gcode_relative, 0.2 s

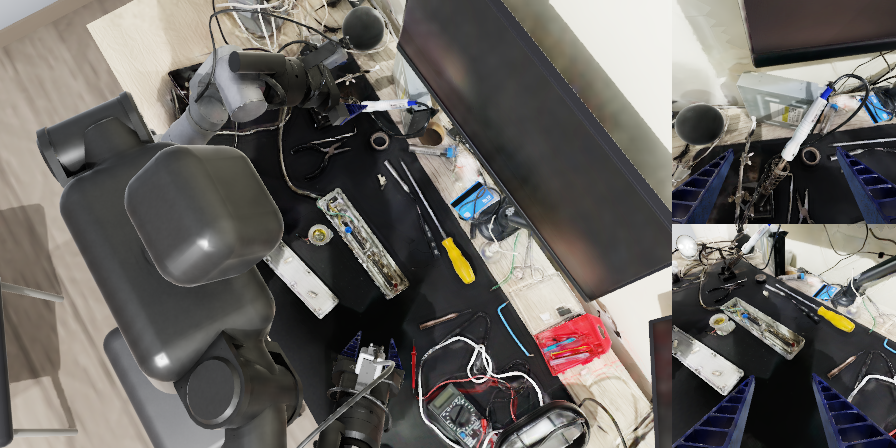R 214 -230 157, 61 62 -50, 71 -70 0, 58. L 437 212 212, 80 -14 -58, -15 -99 4, 103. Camera 92 -287 1471, 13 21 -97, 85 -52 0

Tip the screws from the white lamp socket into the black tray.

T1 G91 G1 X0.1 Y-0.3 Z0.0 A0.0 B0.0 C0.0 S59.0
